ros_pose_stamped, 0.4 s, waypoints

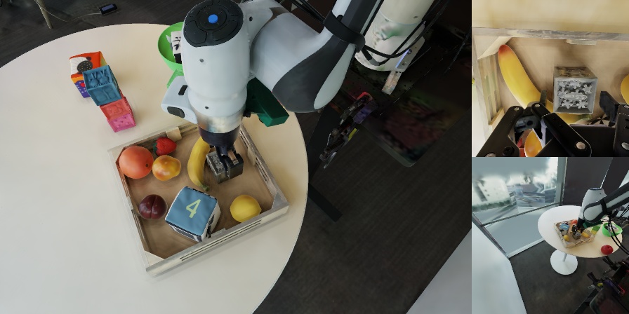R 574 -8 62, 1 0 -100, 25 97 0, 73. Camera 747 234 648, -30 -34 -89, -75 66 0
pose: {position: {x: 0.5745, y: -0.0083, z: 0.0623}, orientation: {x: 0.126, y: 0.992, z: -0.002, w: 0.004}}
gripper: {position: 0.0731}

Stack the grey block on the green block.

pose: {position: {x: 0.5725, y: -0.0071, z: 0.0368}, orientation: {x: 0.124, y: 0.992, z: 0.001, w: 0.003}}
gripper: {position: 0.0733}
